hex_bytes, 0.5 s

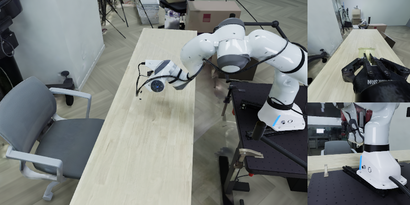R 28 876 1299, 3 36 93, 100 2 -4, 17. Camera 1008, 0 66 75, 100 0 0

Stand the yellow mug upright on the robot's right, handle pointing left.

68980076C80681E7FDFFB
